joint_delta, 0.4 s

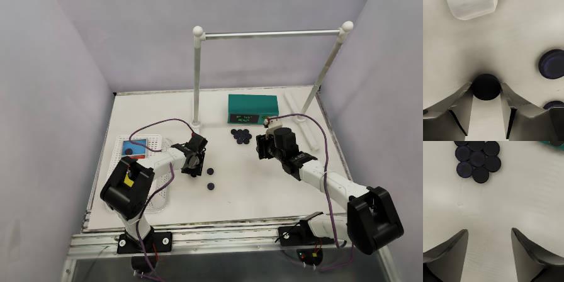R joints 22 75 39 0 4 3, 339 -179 113, 77 24 -59, 30 -96 0, 50. L joints -35 101 57 -29 -7 -21, 278 120 17, 31 -8 -95, -22 -98 1, 29. Camera -112 48 926, 52 -1 -86, -4 -100 -1

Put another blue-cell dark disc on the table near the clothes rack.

R500500500500500500501 L493499501516483491489
